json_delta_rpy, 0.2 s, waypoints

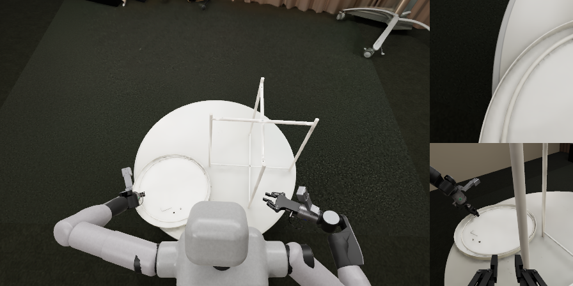R 267 -201 312, 44 87 -22, 86 -48 -18, 21. L 375 445 15, 37 12 -92, 32 -95 1, 19. Camera -93 19 1376, 51 0 -86, 0 -100 0

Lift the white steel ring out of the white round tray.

{"right": {"position": {"x": -0.2, "y": 0.1, "z": 0.0}, "rotation": {"roll": 0.1, "pitch": 0.0, "yaw": 0.1}, "grip": 0.28}, "left": {"position": {"x": -3.6, "y": -0.4, "z": -1.7}, "rotation": {"roll": 0.0, "pitch": 0.6, "yaw": -0.1}, "grip": 0.28}}
